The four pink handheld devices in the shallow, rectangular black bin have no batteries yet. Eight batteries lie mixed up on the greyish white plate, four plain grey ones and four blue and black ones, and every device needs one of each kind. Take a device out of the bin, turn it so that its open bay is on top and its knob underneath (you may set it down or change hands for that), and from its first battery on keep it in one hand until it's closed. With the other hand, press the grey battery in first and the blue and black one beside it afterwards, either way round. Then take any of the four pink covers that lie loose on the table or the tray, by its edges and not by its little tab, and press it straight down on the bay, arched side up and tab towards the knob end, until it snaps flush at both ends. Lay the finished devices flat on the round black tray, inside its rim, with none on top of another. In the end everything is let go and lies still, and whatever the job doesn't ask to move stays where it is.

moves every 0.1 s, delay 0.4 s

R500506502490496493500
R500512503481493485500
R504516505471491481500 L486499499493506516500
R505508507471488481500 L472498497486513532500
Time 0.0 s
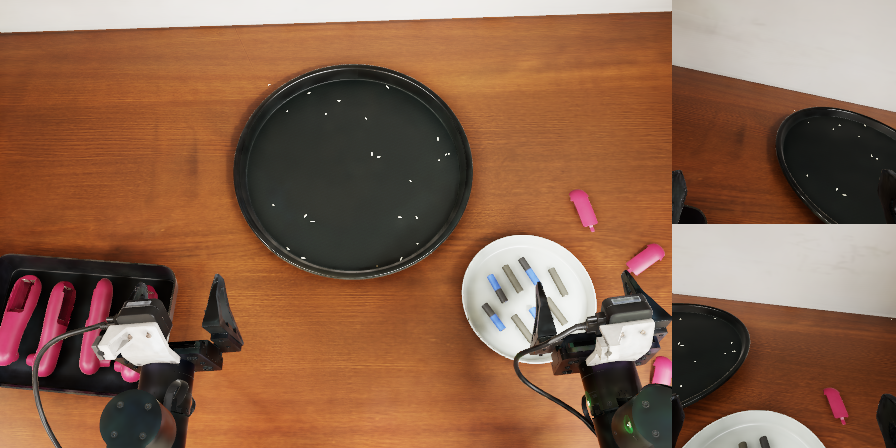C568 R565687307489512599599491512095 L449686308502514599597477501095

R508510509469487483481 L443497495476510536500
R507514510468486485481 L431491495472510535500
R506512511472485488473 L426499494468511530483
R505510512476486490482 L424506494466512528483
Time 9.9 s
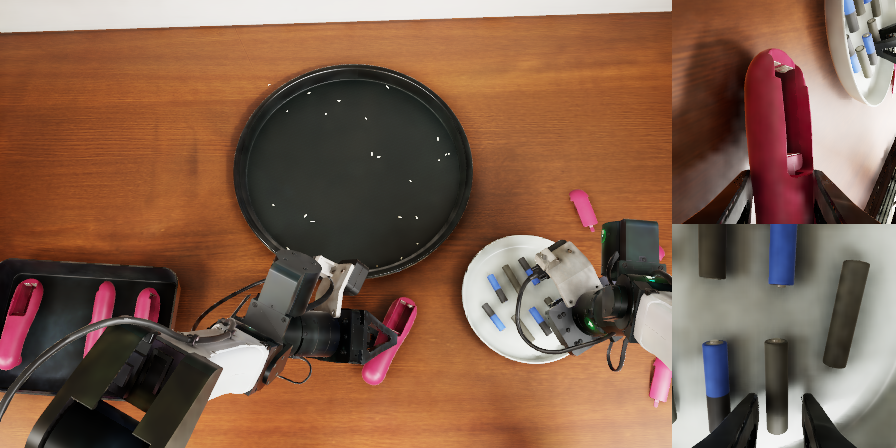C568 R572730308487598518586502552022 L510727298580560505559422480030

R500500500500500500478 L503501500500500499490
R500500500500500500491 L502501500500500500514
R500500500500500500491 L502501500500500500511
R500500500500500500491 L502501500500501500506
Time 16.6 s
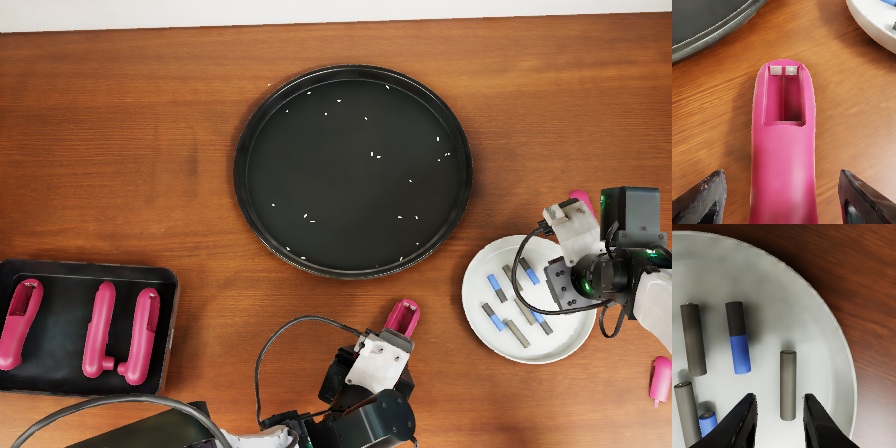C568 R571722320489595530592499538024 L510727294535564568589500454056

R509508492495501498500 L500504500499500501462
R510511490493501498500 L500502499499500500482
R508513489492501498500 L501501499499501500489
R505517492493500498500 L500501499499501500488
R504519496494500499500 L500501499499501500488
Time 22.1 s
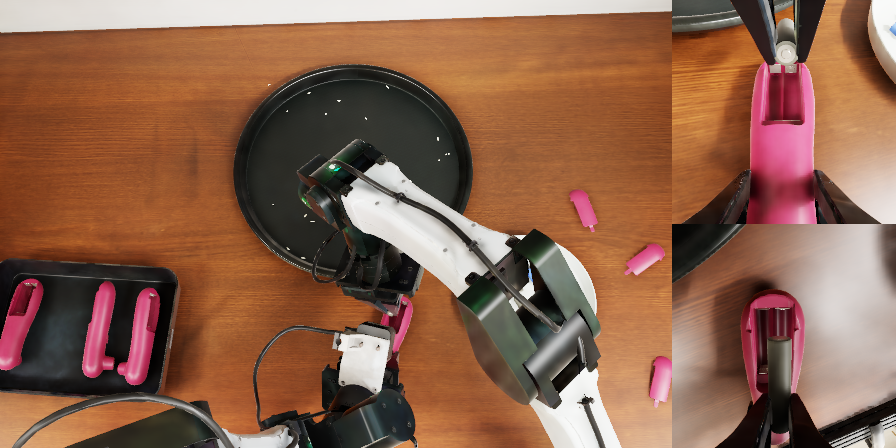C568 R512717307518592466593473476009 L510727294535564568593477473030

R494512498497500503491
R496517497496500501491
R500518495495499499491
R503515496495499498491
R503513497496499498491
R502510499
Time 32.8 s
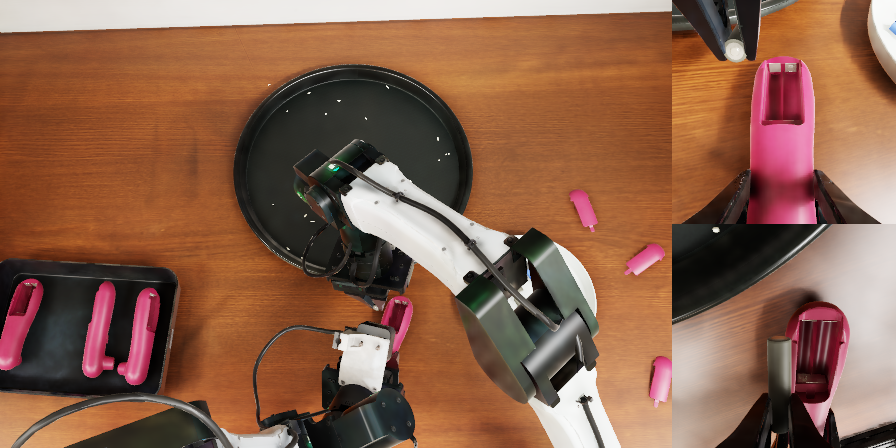C568 R507720310510594469595481475009 L510727294536564568593477473030

R504484501504497501491
R504488500503498500491
R505496499
R505502498
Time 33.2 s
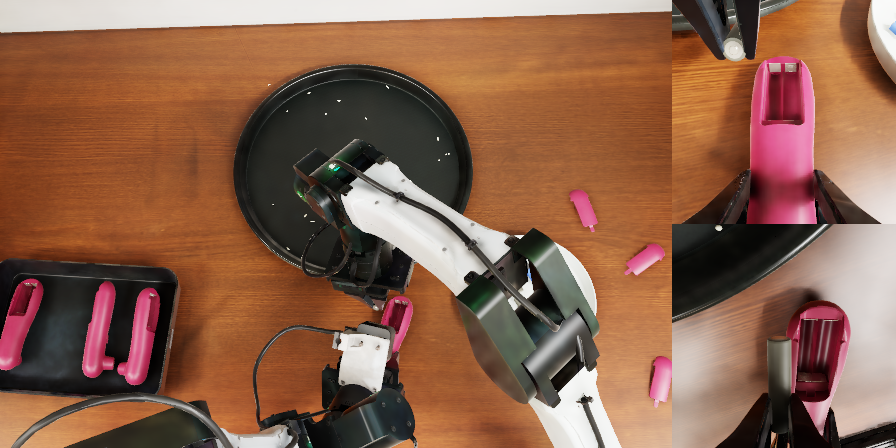C568 R507718310509595470596483476009 L510727294536564568593477473030

R504504498
R503503498
R502502498
R501502499
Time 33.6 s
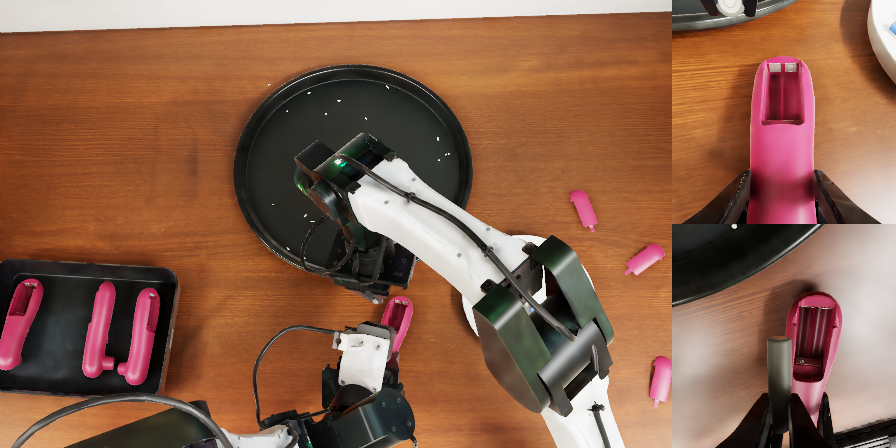C568 R507714310508596473596485477009 L510727294536564568593477473030

hold
hold
hold
hold
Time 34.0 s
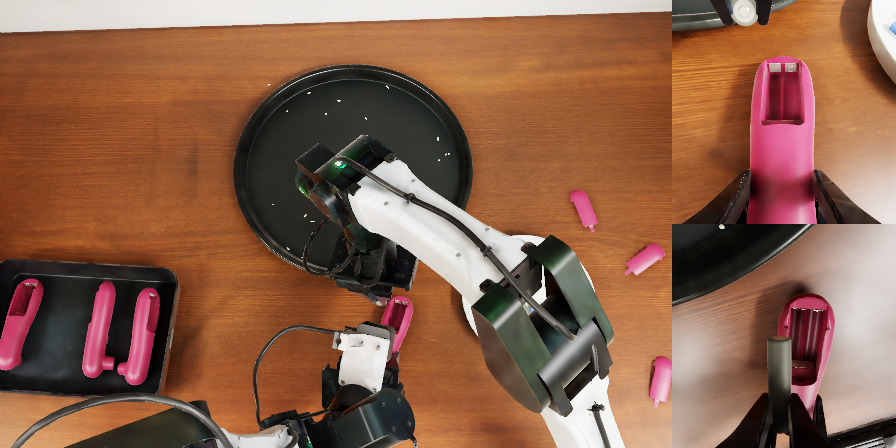C568 R508715310510596473596484477009 L510727294536564568593477473030

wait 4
R500507499495502498491
R501513498490504497491
R501518498488505496491
R500521498488506497491
R501514499490506497491
R500508501492505498491
R498506502495504500491
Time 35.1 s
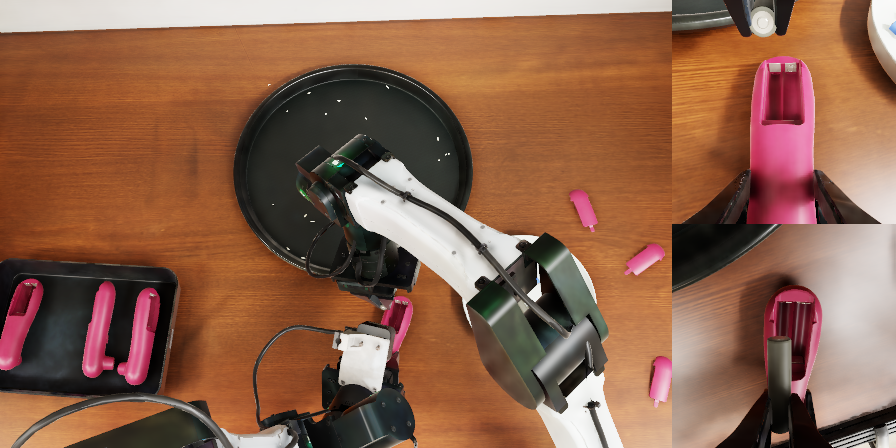C568 R510717308515593466595477478009 L510727294536564568593477472030

R498507502497503501491
R498507503498503501491
R498507503498503500491
R498507503498503500491
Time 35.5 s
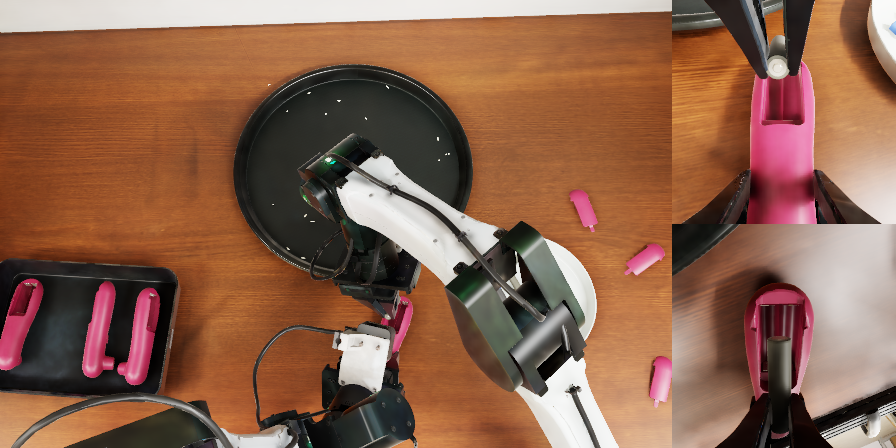C568 R511719306518589457593471478009 L510727294536564568593477472030

R498507503498503500491
R498506503498503501491
R499505503498503501491
R499502503
R498501502
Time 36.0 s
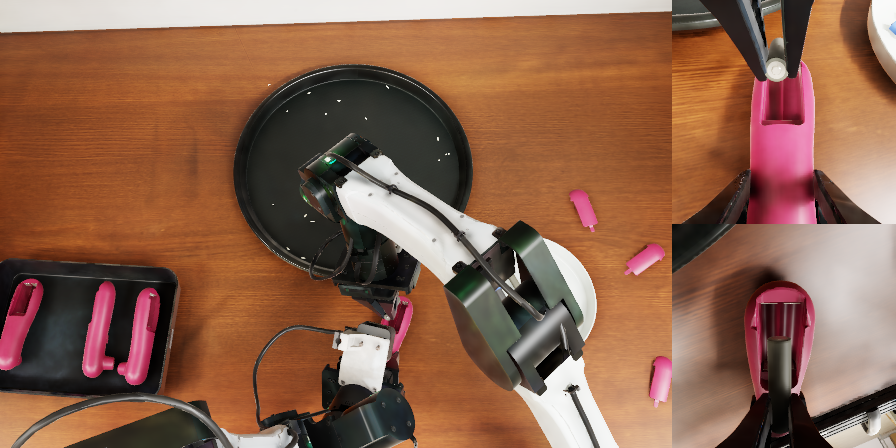C568 R511719306518588456593471478009 L510727294536564568593477472030

hold
hold
hold
hold
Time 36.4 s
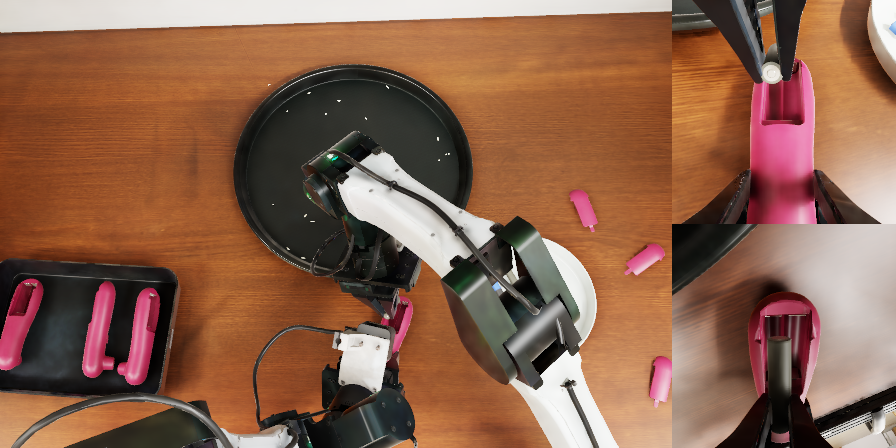C568 R511721307516588455593471477009 L510727294536564568593477472030

R501502500500500498491
R502505500
R503507499500500497491
R503508498499500497491
R502507500
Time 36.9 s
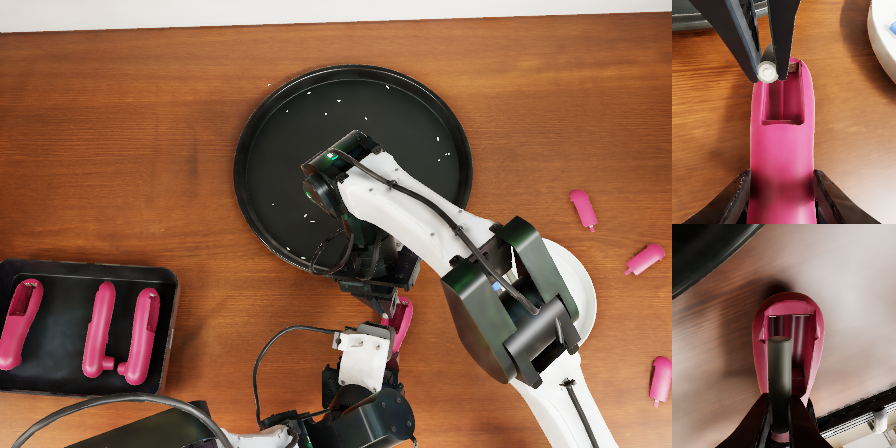C568 R511721307516588454593471476009 L510727294536564568593477472030

R501506501501500499491
R500503501
hold
hold
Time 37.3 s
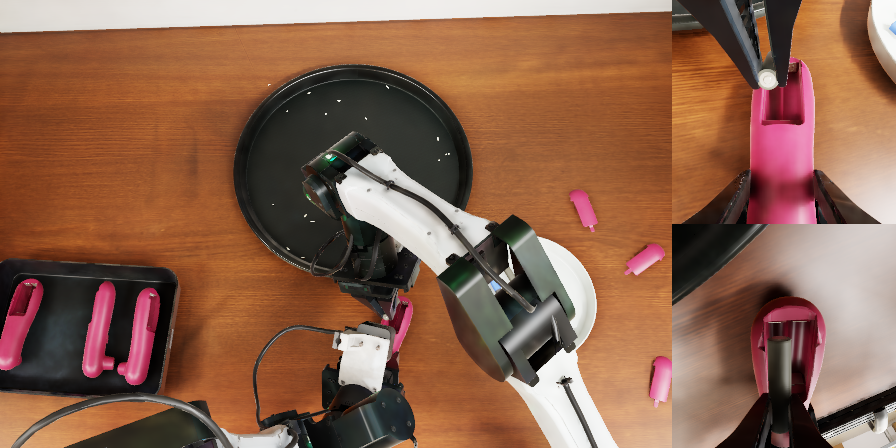C568 R511723306517586453592469477009 L510727294536564568593477472030

hold
R501501502502498500491
R502501503502497500491
R503501502501497500491
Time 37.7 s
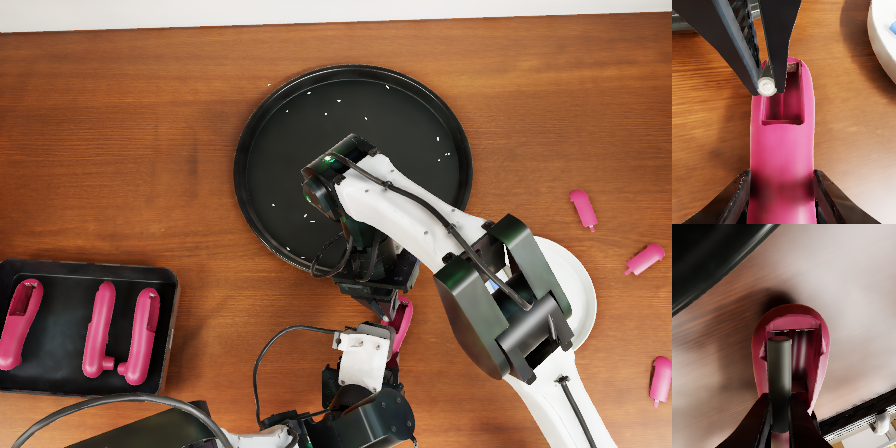C568 R511723307517586453592469476009 L510727294536564568593477472030

R502500501
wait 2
R501500501500498501514
R501500500500498501508
R501500500500498500505
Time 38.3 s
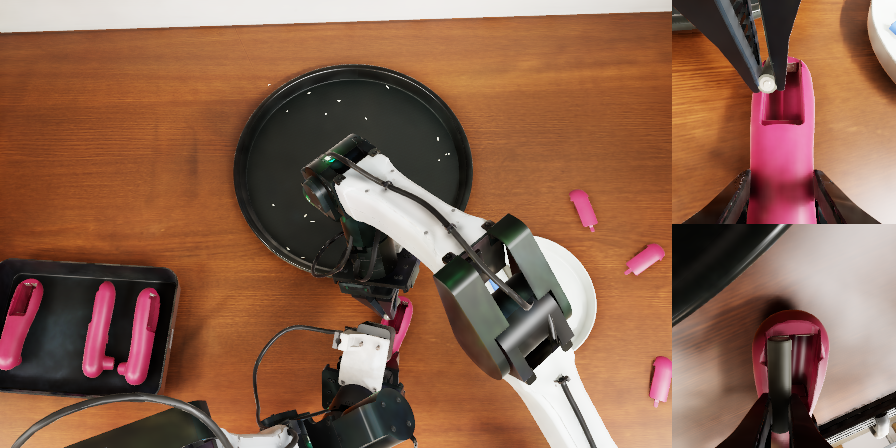C568 R511724307518587454592469476009 L510727294536564568593477473030

R503499498
R503499498
R502499498
R502499498
R502491502502500499500
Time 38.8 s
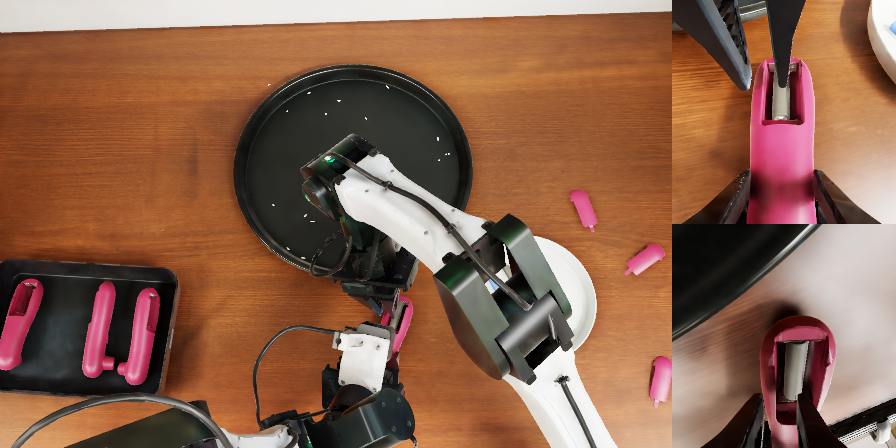C568 R511724308517588455593470478017 L510727294536564568593477473030

R503484505505500498500
R508488501512499498500
R511492497518498500500
R505493501521499502493
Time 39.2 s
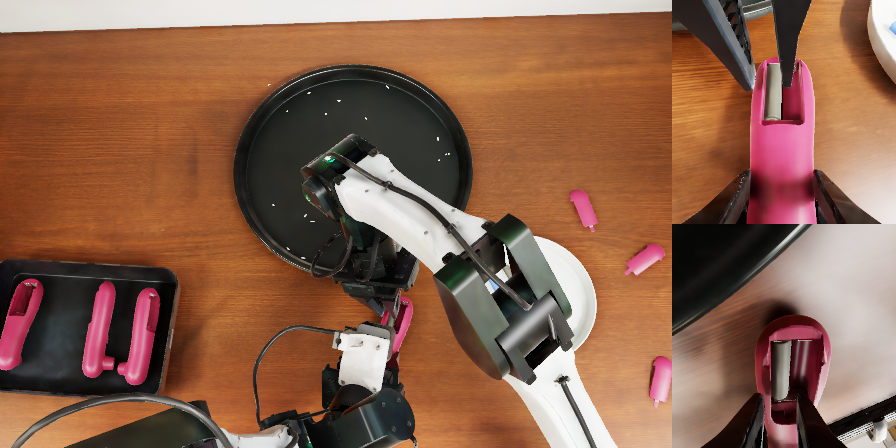C568 R512724307519587454593469478017 L510727294536564568593477472030

R496495508520500504493
R493496509514501503500
R497495504507501501500
R497494502505501500500
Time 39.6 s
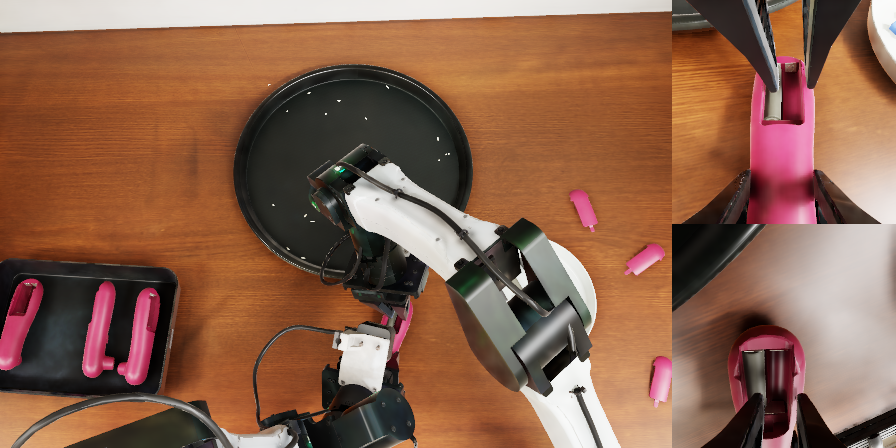C568 R515724307520592466593472477014 L510727294536564568593477472030

R497493502504501501500
R497493502504501501500
R497492502504502501500
R497493502503501501500
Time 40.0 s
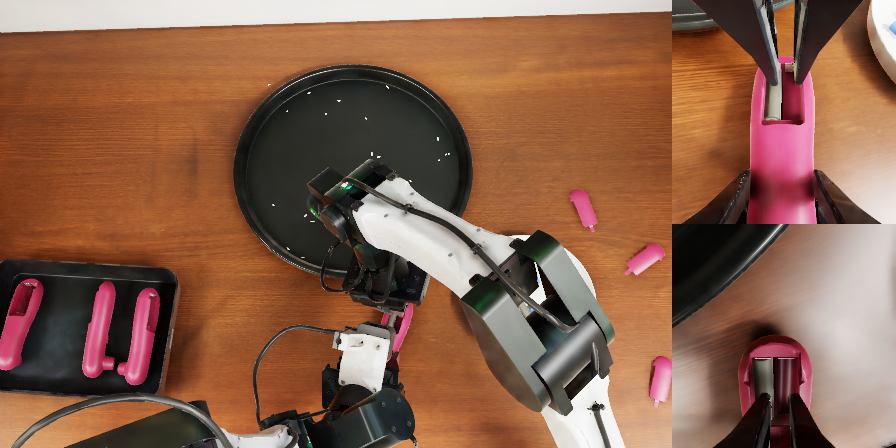C568 R514725308518595474594476475010 L510727294536564568593477472030

R496495502
R497498501
R498499501
R498499501 L499500502
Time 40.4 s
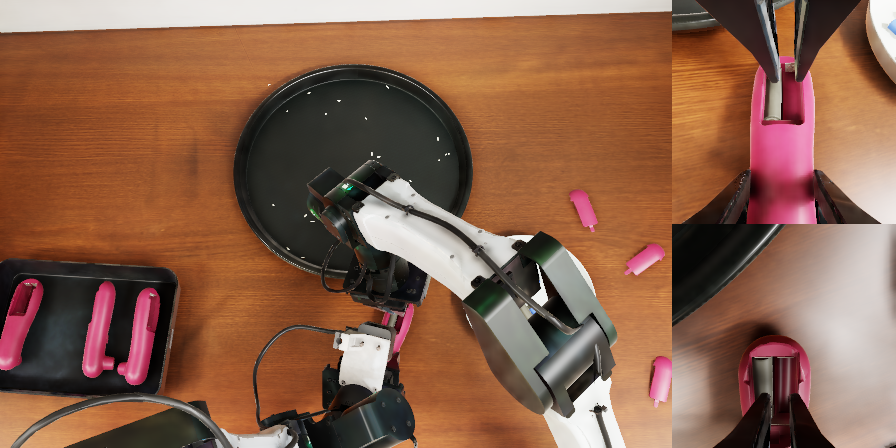C568 R514723309518596477594476474010 L510727294536564568593477472030

R498499501
R498499501
R498499501
R498499501
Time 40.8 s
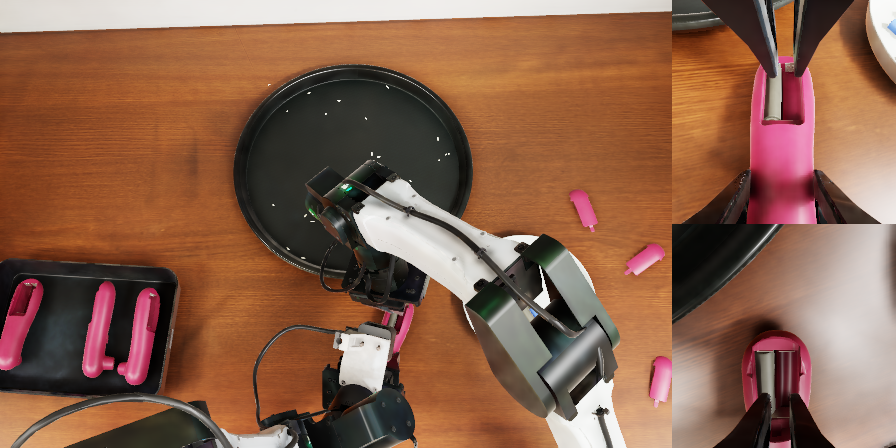C568 R514723309518596477594477474010 L510727294536564568593477472030

R498499501
R498499501
R498499501
R498499501
R498499501
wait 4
R500503499
R500506498498500500500
R500505498
R501504498
R501504499499500499500
R501503499
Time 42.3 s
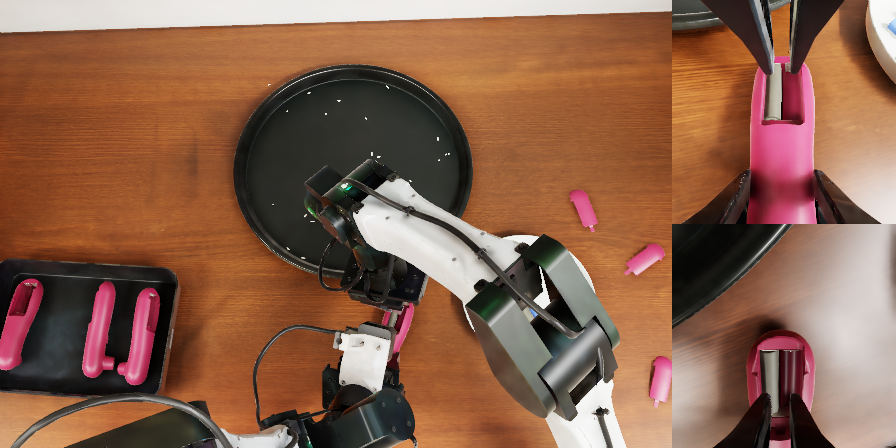C568 R513723309517596478594477474010 L510727294536564568593477472030

R501503499
R501503499
R502507498
R503511496497500498500
R504511496497500498500
R504511496497500497500
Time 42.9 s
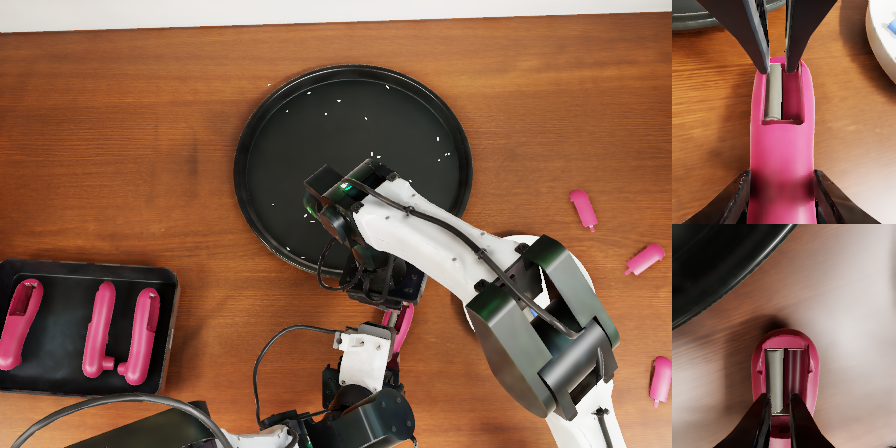C568 R513723309516596478594478474010 L510727294536564568593477472030

R504511496497500497500
R504511496497500497500
R504511496497500497500
R504511496497500497500
R504511496497500497500
R504510496497500498500
R503506497
R502503498
R502503498
R502503498
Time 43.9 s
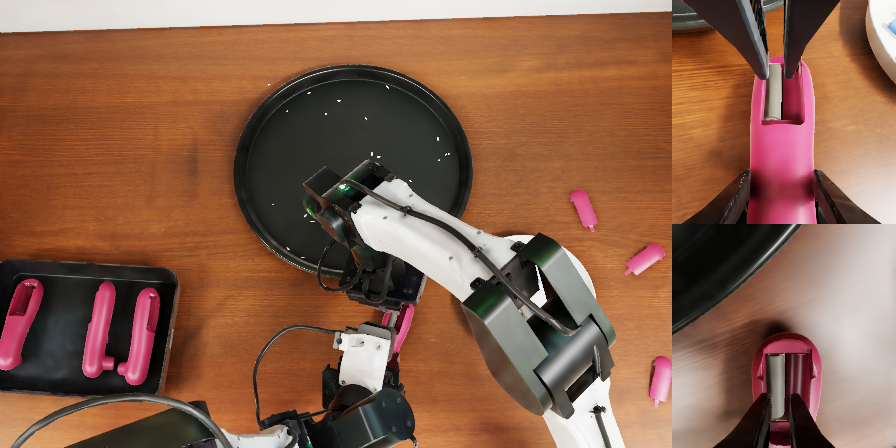C568 R513725309517596476594477474010 L510727294536564568593477472030

R502503498
R502502498
R502502498
hold
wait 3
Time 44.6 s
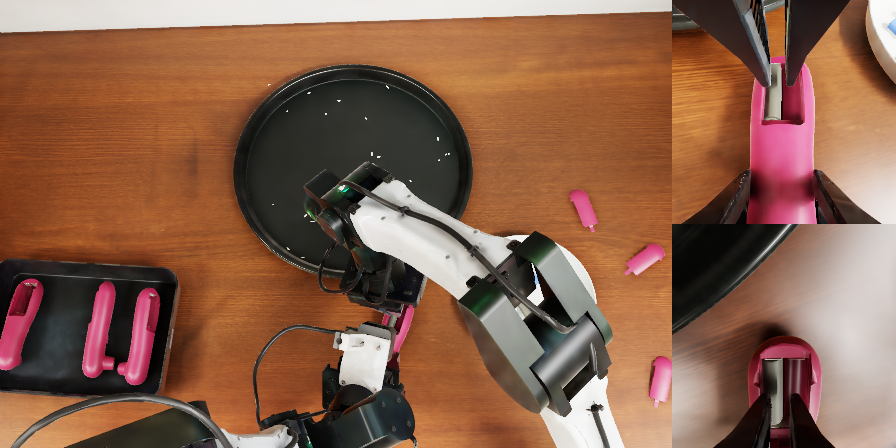C568 R514725308518595475593476474010 L510727294536564568593477472030

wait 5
R500507498499500499500
R499515496497500499500
R499522493496500498500
R499527491494500498500
R500526491495500498500
R500525491495499498500
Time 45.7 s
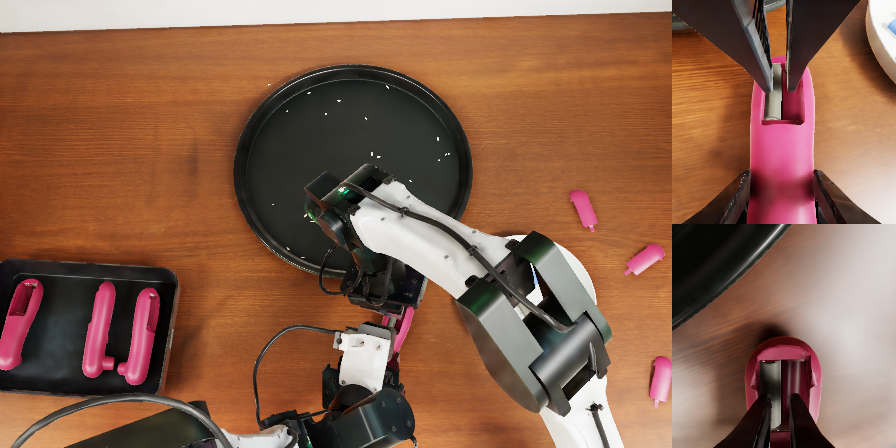C568 R514726308518595474593475474010 L510727294536564568593477472030

R500525491495499498500
R500525491495499498500
R501525491495499498500
R501525491495499498500
R501525491495499497500
R500525491495499498500
R496504502499500500500
R492482513504501503500
R492476512502501502500
R492471511501500502500
R493481507
R495492504501499501500
R495495503
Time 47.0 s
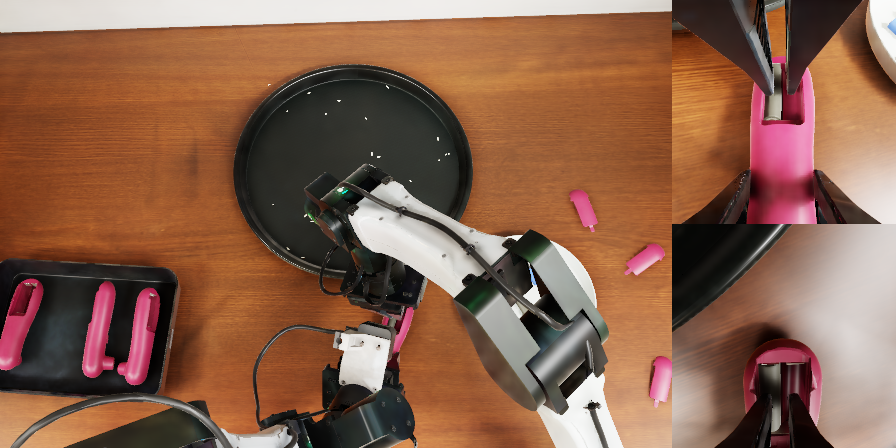C568 R513724308518595474593475474010 L510727294536564567593477472030

R496495503
R496496504
R496496504
R525488499505481507500
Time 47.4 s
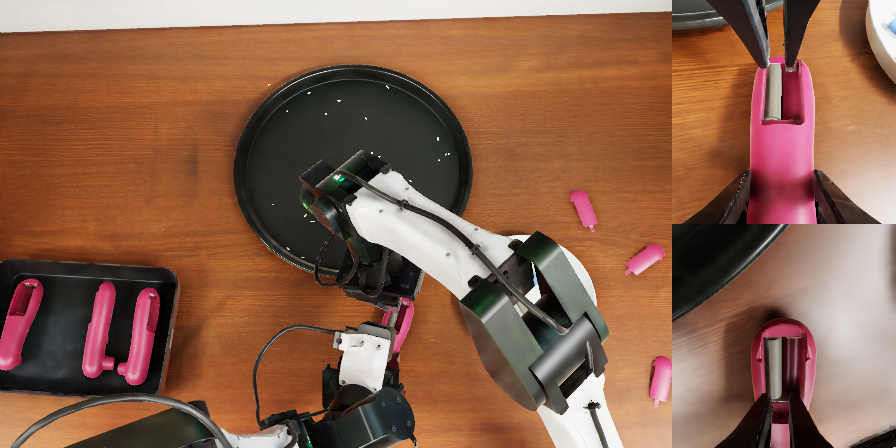C568 R513721309518595473593475474010 L510727294536564567593477472030

R553480494508462513500
R578473487515450517500
R583470492523446521500
R582479491528448518505
R579489489529450513505
R570498491527460506507
R560502494525468503505
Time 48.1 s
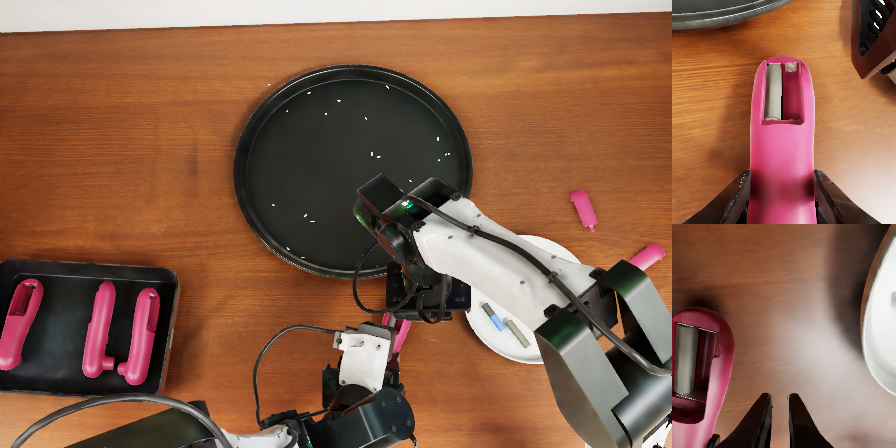C568 R532718305505600493600496506010 L510727294536564567593477472030

R540510497516477501507
R526516499508483500505
R509517501501487501500
R501517500497491501500
